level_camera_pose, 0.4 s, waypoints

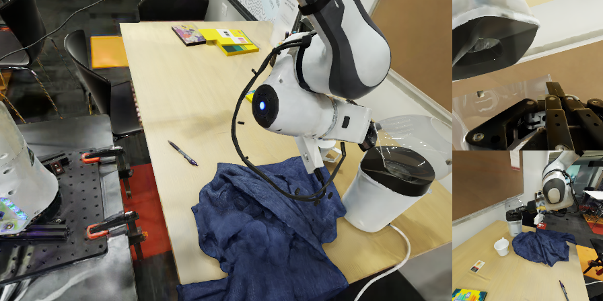R 397 378 476, 88 33 33, -26 -26 93, 2. Camera 653, 9 72 69, 99 -13 0
R599594369588533533474474593002

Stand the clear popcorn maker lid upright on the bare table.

R571597395563537568435476572000
